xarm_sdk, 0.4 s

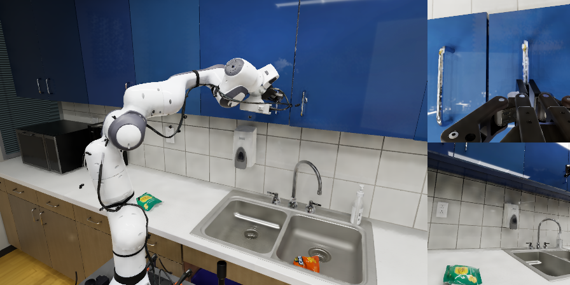R 574 -362 676, 87 -24 -42, 27 96 0, 8. Camera -575 -641 837, 85 44 -29, 46 -89 0
arm.set_servo_cartesian([573.9, -361.6, 676.4, 179.8, 65.0, 164.4])
arm.set_gripper_position(81)

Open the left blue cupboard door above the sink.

arm.set_servo_cartesian([532.7, -355.4, 676.7, 179.9, 63.4, 162.0])
arm.set_gripper_position(0)
